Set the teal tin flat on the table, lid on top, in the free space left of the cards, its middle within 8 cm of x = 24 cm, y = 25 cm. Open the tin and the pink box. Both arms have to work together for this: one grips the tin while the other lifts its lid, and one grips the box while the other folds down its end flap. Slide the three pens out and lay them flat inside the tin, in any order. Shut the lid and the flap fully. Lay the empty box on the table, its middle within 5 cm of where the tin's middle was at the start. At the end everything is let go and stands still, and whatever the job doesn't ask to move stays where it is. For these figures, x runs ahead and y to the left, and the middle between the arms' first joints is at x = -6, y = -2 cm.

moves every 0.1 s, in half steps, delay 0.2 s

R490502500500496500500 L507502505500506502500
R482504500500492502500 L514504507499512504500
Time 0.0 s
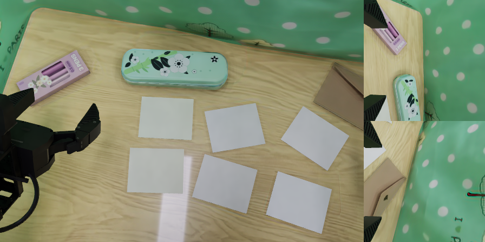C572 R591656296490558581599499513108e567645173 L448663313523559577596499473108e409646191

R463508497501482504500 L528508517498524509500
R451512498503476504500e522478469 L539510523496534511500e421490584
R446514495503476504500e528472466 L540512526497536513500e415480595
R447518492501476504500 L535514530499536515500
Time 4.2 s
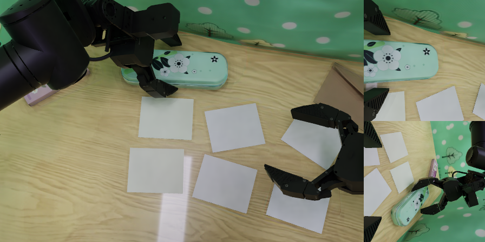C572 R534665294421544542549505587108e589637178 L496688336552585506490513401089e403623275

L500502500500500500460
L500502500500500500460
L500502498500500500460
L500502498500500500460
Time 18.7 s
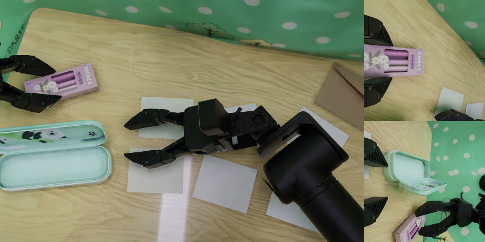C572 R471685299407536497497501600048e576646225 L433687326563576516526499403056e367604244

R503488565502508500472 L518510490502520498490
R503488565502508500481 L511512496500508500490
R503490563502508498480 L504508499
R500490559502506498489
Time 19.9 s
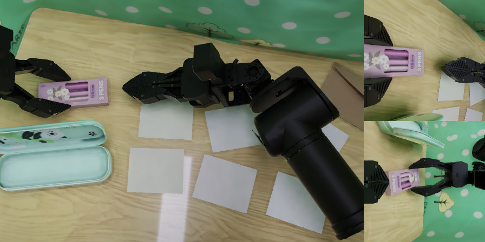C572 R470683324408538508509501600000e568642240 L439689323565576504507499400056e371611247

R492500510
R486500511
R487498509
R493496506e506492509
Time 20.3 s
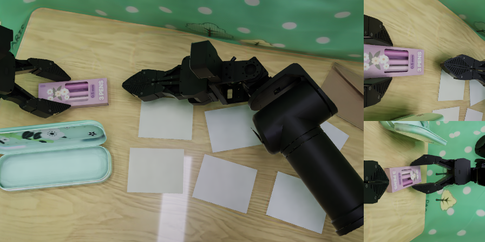C572 R470684326408539508509501600000e568642242 L438689323565576504507499400056e371611247

R497496505e507494507
R501498504
hold
hold
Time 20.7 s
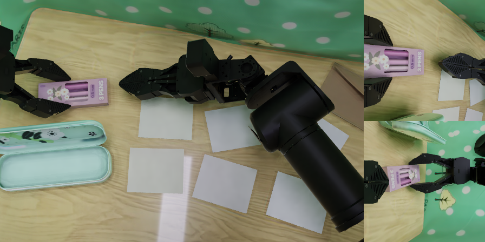C572 R469684326408539508509500600000e568641244 L438689323565576504507499400056e371611247

R498498502
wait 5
R477494499
R456488497
R441492492
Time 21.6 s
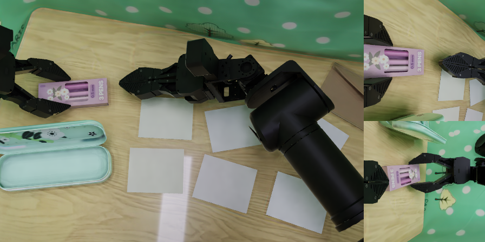C572 R469684327408539509509500600000e568641244 L438689323565576504507499400056e371611247

R442502494
R464516495
R485522497e498494511
R500524500e508492511
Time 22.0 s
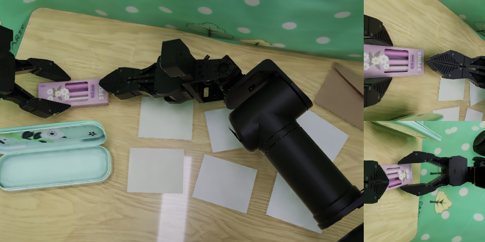C572 R458683326408539509509500600000e562641245 L438689323565576504507499400056e371611247

R506524499
R516520499
R522520498
R528520498
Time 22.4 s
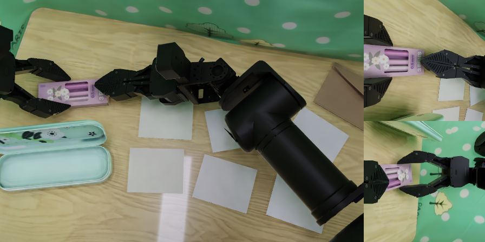C572 R456684326408537509509499600000e561640247 L438689323565576504507499400056e371611247

R528520498
R528518498e527494501
R526514497e529492502
R513504495
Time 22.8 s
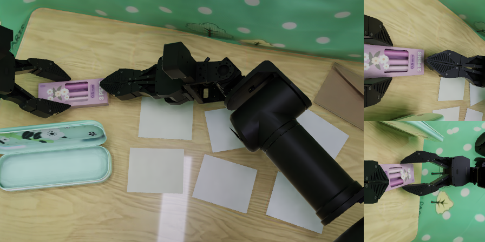C572 R459685327408537509509499600000e563639247 L438689323565576504507499400056e371611247

R499488494
R487486497
R485496499
R491514496
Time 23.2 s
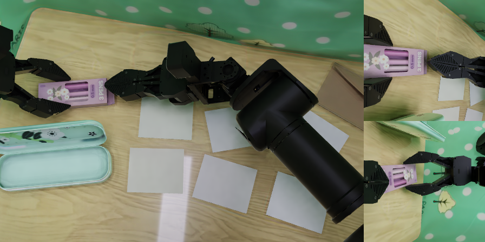C572 R461684326408539509510500600000e566638248 L438689323565576504507499400056e371611247

R497524496
R508532498
R509532496e501496504
R509520494e509494504
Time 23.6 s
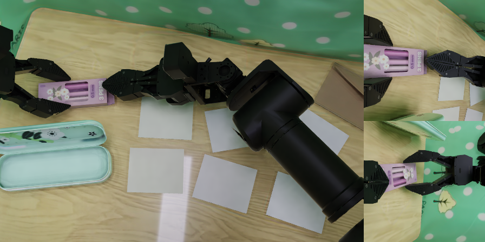C572 R460686327408539509510499600000e565638248 L438689323565576504507499400056e371611247

R511512496
R523486483
R532462467
R537444441
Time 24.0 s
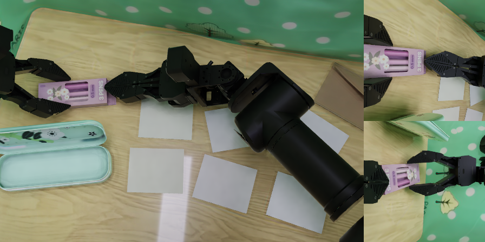C572 R460688327408538509509499600000e565638249 L438689323565576504507499400056e371611247

R537438423
R524466446
R508490478
R501502496
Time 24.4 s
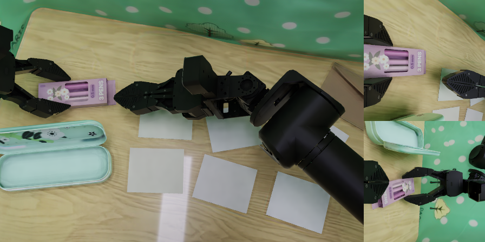C572 R467678317408539509510500600000e580637242 L438689323565576504507499400056e371611247

R502502498
R502504498
R502504498
hold
hold
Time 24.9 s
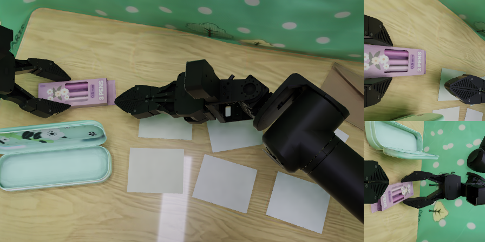C572 R468677314408539509509500600000e582637240 L438689323565576504507499400056e370610247

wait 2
R503498495 L500480500
R505496493 L500462500
R506496489 L502438502
R505494487 L505426503
R507494484 L503418505
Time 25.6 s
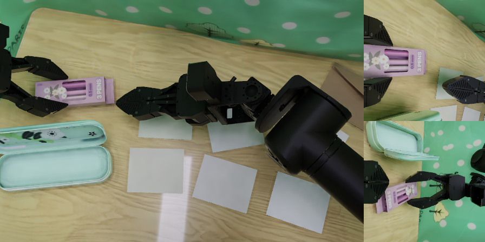C572 R469677313408539509509500600000e583637239 L438685323564576503507498400056e369608247

R504496489 L503448504
R504498489 L502450498
R505494485 L500438488
R507494484 L498430490
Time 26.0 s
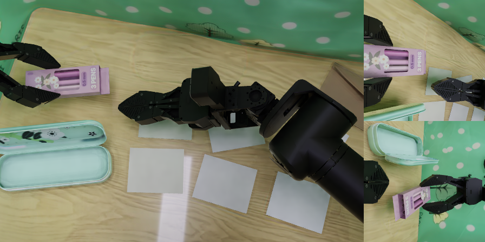C572 R470676311408539509509500600000e585637238 L438674323564576504507499400056e367602246

R508494480 L492448473
R507492476 L487462458
R507492474 L481480449
R507490474 L482494442
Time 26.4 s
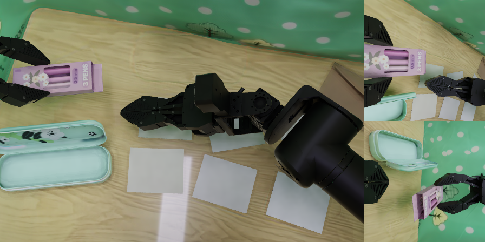C572 R471675307408539509510500600000e588636235 L436661319565576504508499400056e363589242

R507492474 L480504441
R505492474500502500500 L482504440
R505492473 L482502442
R504490471 L482500442
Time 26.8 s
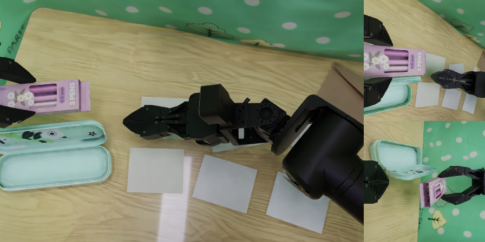C572 R473673303408539509510500599000e592635232 L432660308565576505507500400056e362573237

R503490473 L482500442
R501490473 L482500444
R500490471e508504478 L483500446
R500492471e506504478 L483500446500502502490
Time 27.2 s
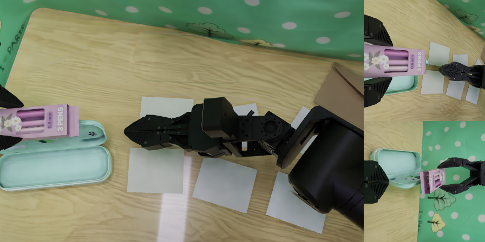C572 R474671298409539510511500599000e595635229 L428660298564576504507499400056e363562234

R498492472 L483506448499500506490
R499492476 L486512452498500509490
R498494482 L492524463497502515490
R500496488 L499532476498500519490
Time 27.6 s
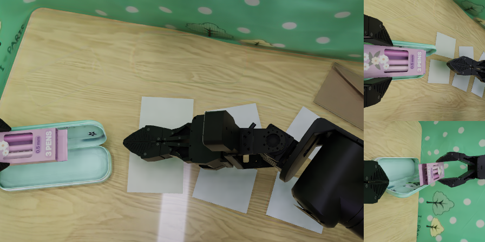C572 R474670292408539510511500599000e596635225 L423661287562579504507499400056e365554230

R499498494 L508530488497500527490
L509526496496502531490
L514510499500504520490
L516506499498504521490
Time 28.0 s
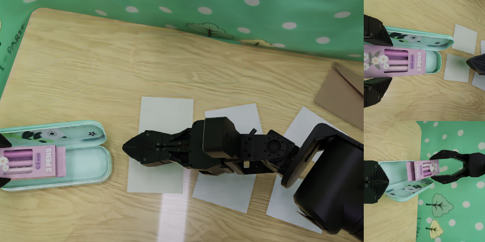C572 R474669290408539510511500599000e597634224 L421669283546589502509498400056e367550231

L512512500496502531490
L519504502500504520490
L520492500500504512490
L512490500499500516490
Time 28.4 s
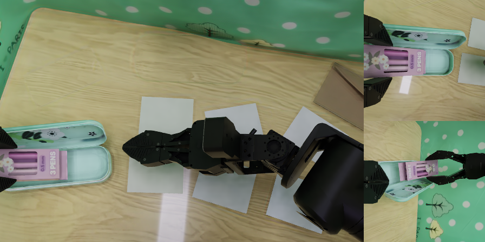C572 R474669290408539510511500599000e597634224 L422671283529596500509498400056e368550235

L516488501498502519490
L516490501499504515490
L517488503500504512490
L513488502499502515490
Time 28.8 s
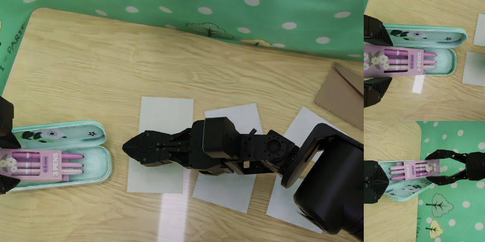C572 R474669290408539510510500599000e597634224 L424670283516599499509497400056e368551240

L513492502500502508490e509500523
L508496500e506492509
hold
hold
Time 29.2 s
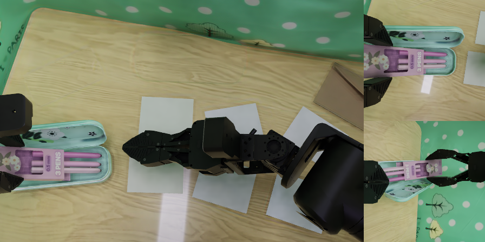C572 R474669290408539510510500599000e597634224 L426669283509600498509497400056e369553245

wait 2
L494502499501502496490
L485504499502502491490
L463510497502498487490
L449512498502498481490
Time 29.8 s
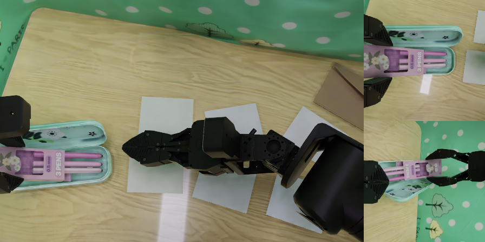C572 R473669290408539510510500599000e597634224 L425669283511599499507498400056e369551243

L438514494502496481490
L433514493501494484490
L433514493499496486490
L434514497501498485490
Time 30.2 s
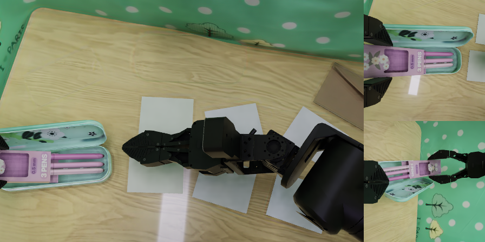C572 R473669290408539510510500599000e597634224 L417671282525597500506499400056e369547234

L436512497502496489490
L436512495500496492490
L463488497500498488490
L486466503500498482490
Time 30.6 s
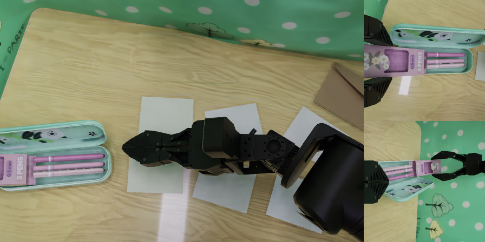C572 R473669290408539510510500599000e597634224 L405673281534594501507499400056e368548230

L524450507503500477490
L547448509505498474490
L559460508503500477490
L557476507502500481490
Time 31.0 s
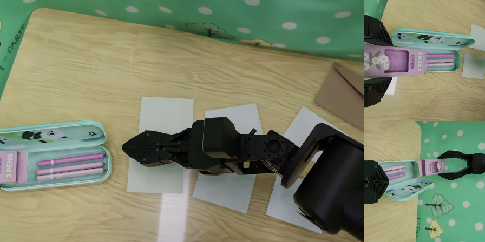C572 R473669290408539510510500599000e597634224 L404667281546589502507498400056e367548227

L559486508502500481490
L559492508502500481490
L561496508502500487490
L559498508500500492490
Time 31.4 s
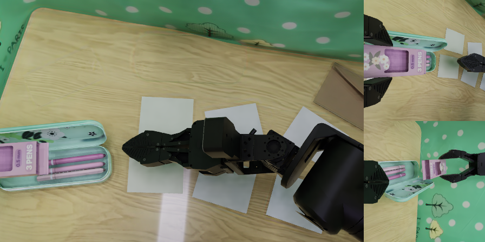C572 R473669290408539510510500599000e597634224 L417661282560580504507499400056e366550227

L561498508
L561500508
L561498508
L554498505
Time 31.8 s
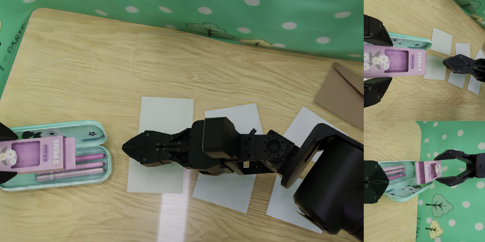C572 R473669290408539510510500599000e597634224 L427660284564577504508499400056e365553228

L537498503
L531498502
L527500505
L527500503
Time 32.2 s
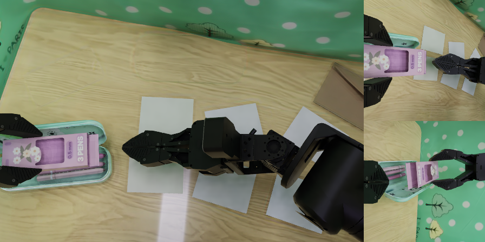C572 R473669290408539510510500599000e597634224 L438660285564577504508499400056e365555231

L521500504
L519500502
L513498502
L513498502
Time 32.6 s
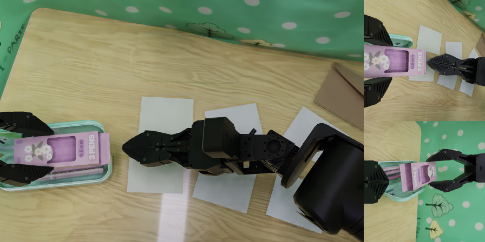C572 R473669290408539510510500599000e597634224 L442660286564577504507499400056e364557232

L515500503
L517500503
L512500500
L506500501
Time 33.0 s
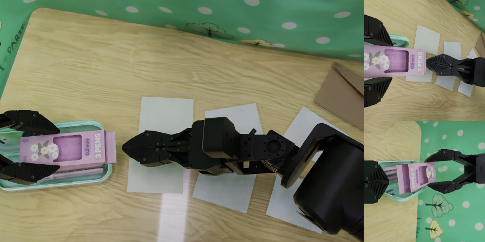C572 R473669290408539510510500599000e597634224 L445660286564577504507499400056e364558232

hold
hold
hold
hold
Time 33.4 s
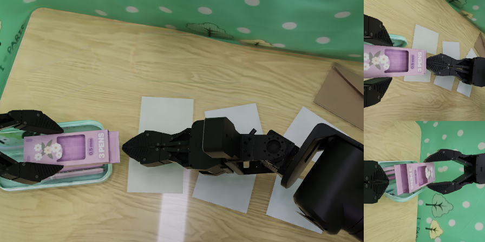C572 R473669290408539510510500599000e597634224 L446660287564577504507499400056e364559233

R491494498
R483486495
R485478497
R492474500
R495478503
R493476504
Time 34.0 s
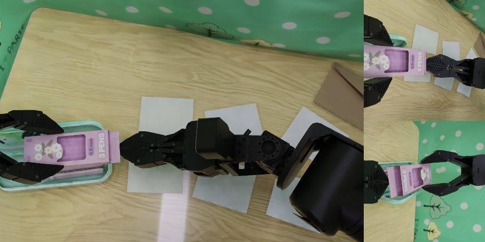C572 R471667289409539509510500599000e597635225 L446660286564577504507499400056e364559233

R490482502
R488484502
R490488502
R490492500
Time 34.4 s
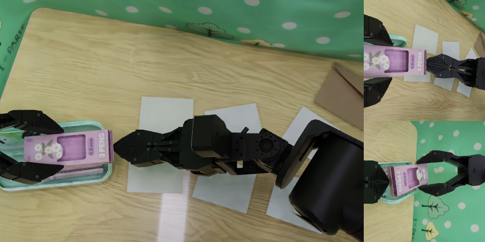C572 R470664289409540510511500599000e596635226 L446660287564577504507499400056e364559233

R487494498
R489494498
R491492498 L504498497
R493490497 L504498497
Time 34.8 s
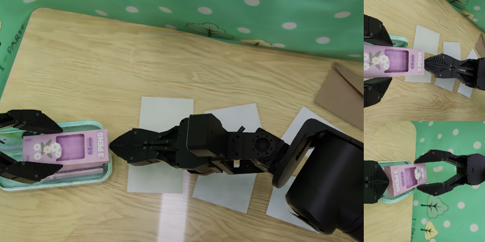C572 R469664289409540510511500599000e595635227 L446660287564577504508499400056e364559233

R493490497 L504498497
R493492497 L505498497
R493492497 L505498497
R493490497 L505498497
R493490495 L505498497
R503494493 L505498497
R511496492 L505498497
R523508483 L509498504
R532522477498502500500 L511498512
R528536468498510500500 L520500529500502500490
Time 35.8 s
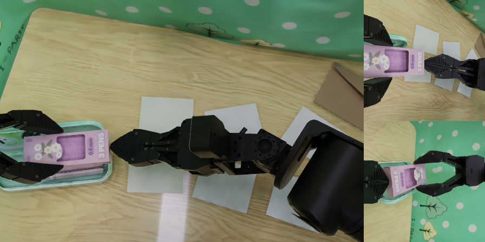C572 R470663288408539510511500599000e596635225 L446660287564577504507499400056e364560233

R519540463500514502500 L527500541
R503544454498512502500 L530498549502502502490
R493546456498512502500 L531498551
R478540462498514502500 L531498551502502500490
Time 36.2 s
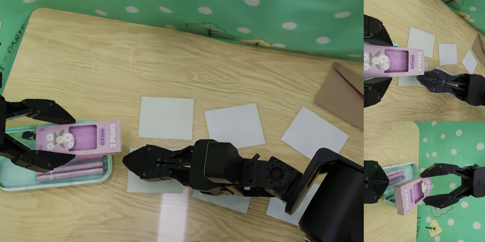C572 R474670283409538517518499598000e600634217 L451660292564577503506498400056e362568237

R467540470498514502500 L531498551
R456534474499512504500 L531498553502502500490
R453534479498514502500 L533498552
R451532481496514503500e450534467 L536500554
